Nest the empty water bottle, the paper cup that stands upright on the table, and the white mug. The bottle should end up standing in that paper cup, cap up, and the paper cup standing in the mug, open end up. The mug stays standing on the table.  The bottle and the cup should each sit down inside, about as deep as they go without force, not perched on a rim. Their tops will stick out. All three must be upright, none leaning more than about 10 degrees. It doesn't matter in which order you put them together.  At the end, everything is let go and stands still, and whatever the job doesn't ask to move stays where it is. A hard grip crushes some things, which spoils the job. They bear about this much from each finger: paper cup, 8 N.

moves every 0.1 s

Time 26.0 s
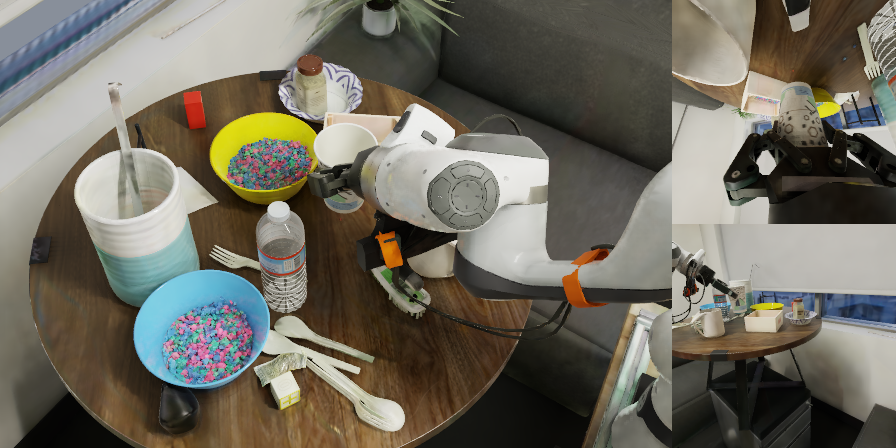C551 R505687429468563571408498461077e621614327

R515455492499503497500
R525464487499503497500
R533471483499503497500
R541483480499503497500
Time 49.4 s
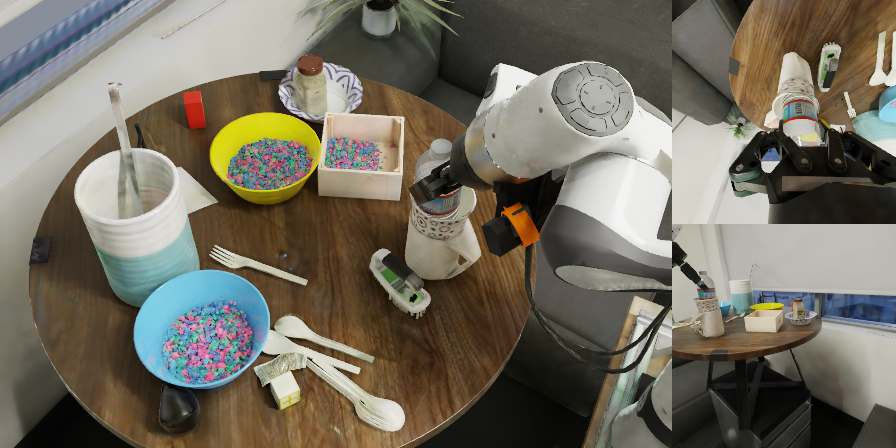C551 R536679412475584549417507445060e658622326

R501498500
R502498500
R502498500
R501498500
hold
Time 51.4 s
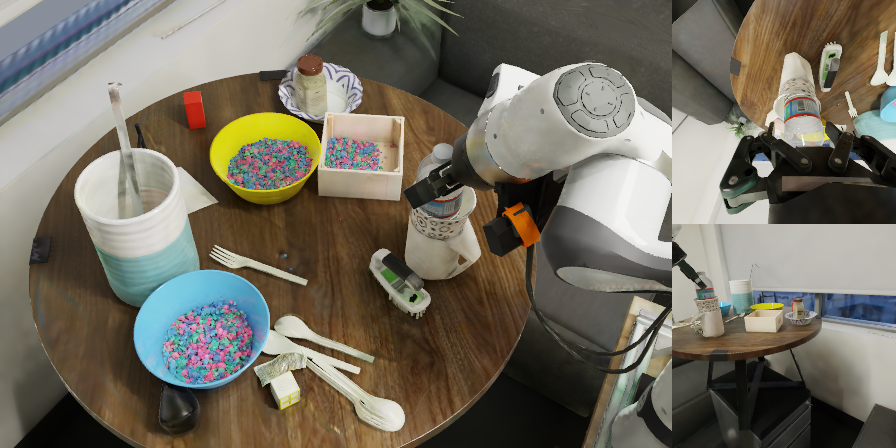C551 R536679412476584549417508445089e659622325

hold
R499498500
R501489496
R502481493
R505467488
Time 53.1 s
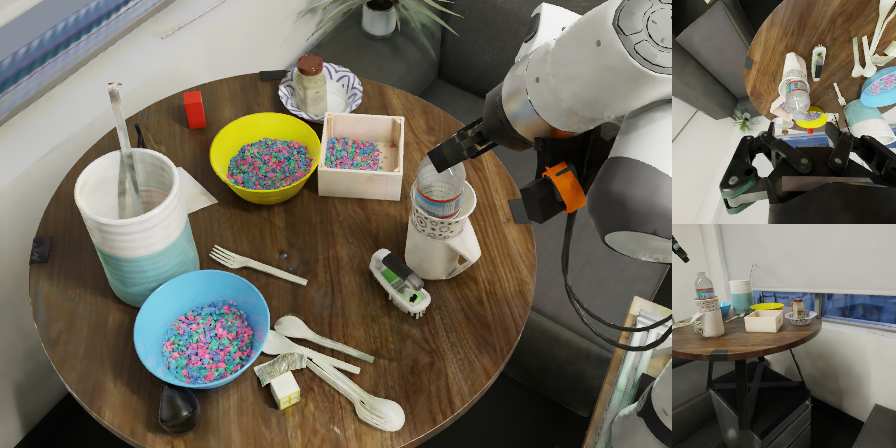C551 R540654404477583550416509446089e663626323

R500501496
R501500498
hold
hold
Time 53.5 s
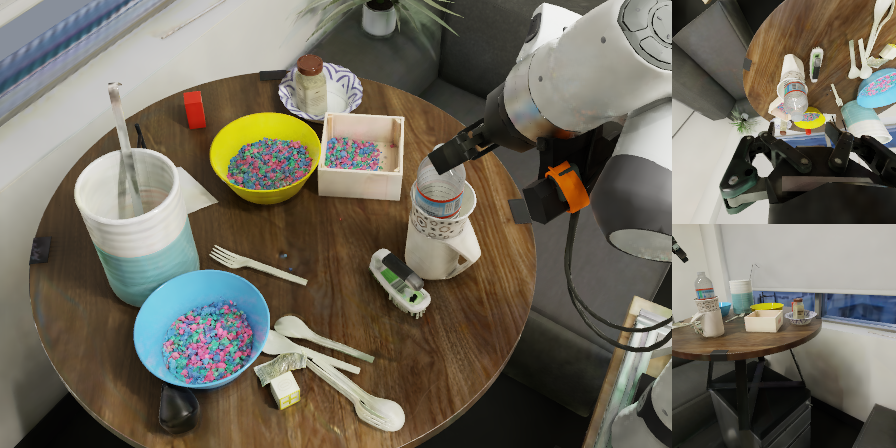C551 R540654403475584549417508445089e664626324

hold
hold
hold
R501502500
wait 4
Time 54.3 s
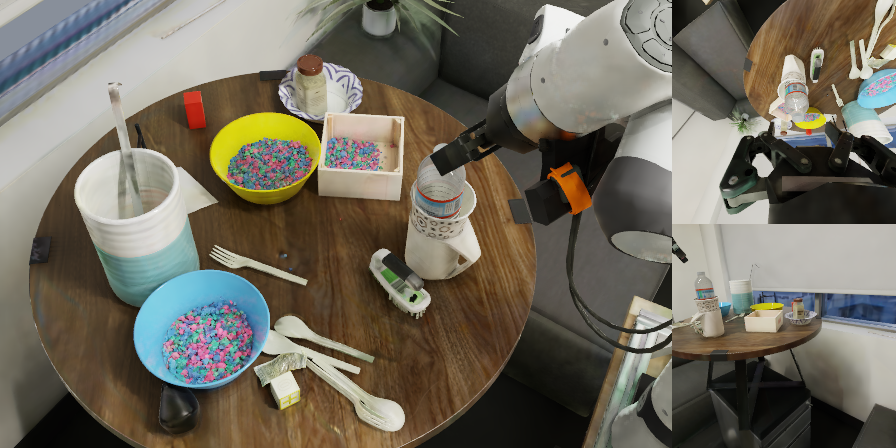C551 R541654403476584549417508445089e665626324

hold
hold
hold
hold
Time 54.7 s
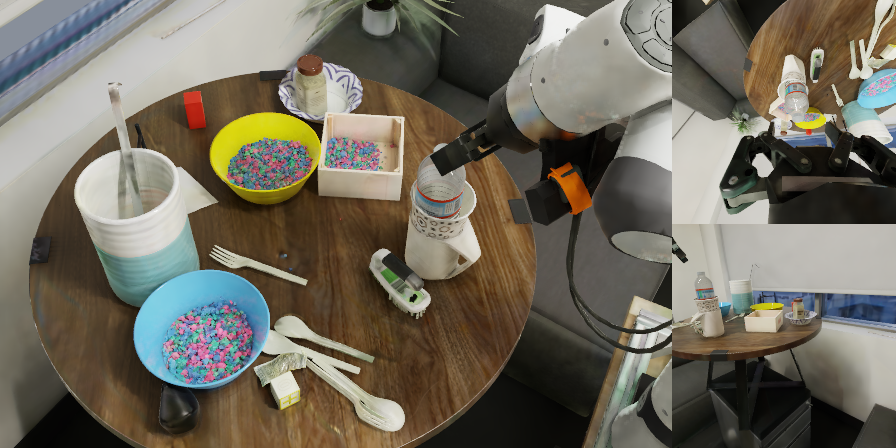C551 R541654403476584549417508445089e665626324

hold
hold
hold
hold
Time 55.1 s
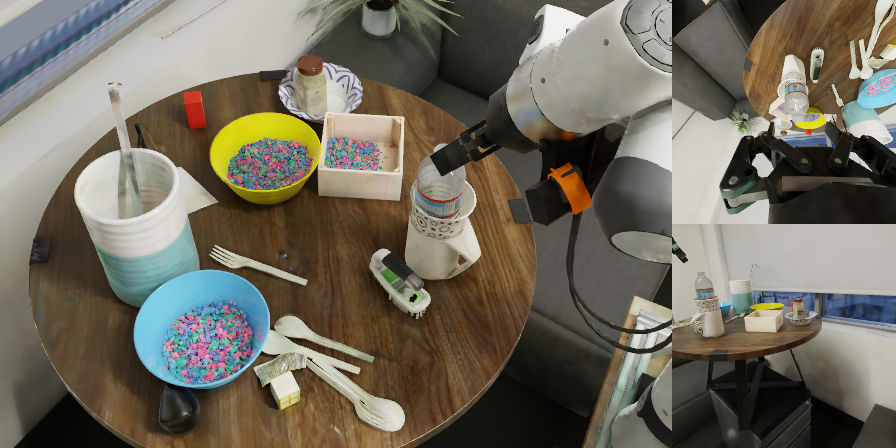C551 R541654403476584549417508445089e665626323

hold
hold
hold
hold
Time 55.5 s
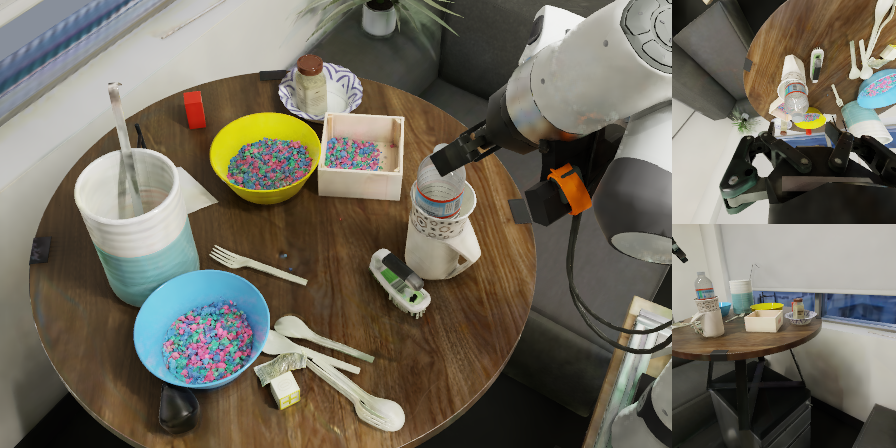C551 R541654403476584549417508445089e665626323

done
